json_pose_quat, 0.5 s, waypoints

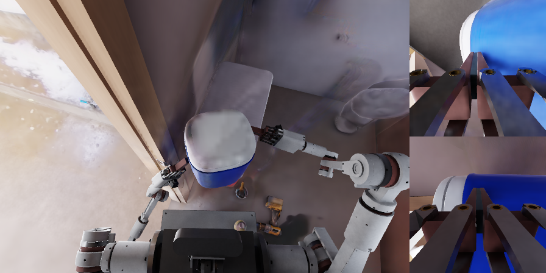R 428 -151 1030, 25 96 16, -4 17 -98, 0. L 297 85 1024, 15 -57 81, 33 -74 -58, 0. Camera 41 -2 1716, 46 3 -89, 2 -100 -2
{"right": {"position": [0.428, -0.151, 1.030], "rotation": [0.759, -0.639, 0.108, -0.064], "gripper": 0.000}, "left": {"position": [0.297, 0.085, 1.024], "rotation": [0.184, -0.022, 0.309, -0.933], "gripper": 0.000}}

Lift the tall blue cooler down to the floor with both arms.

{"right": {"position": [0.417, -0.139, 1.007], "rotation": [0.759, -0.642, 0.096, -0.055]}, "left": {"position": [0.293, 0.093, 0.998], "rotation": [0.180, -0.026, 0.325, -0.928]}}
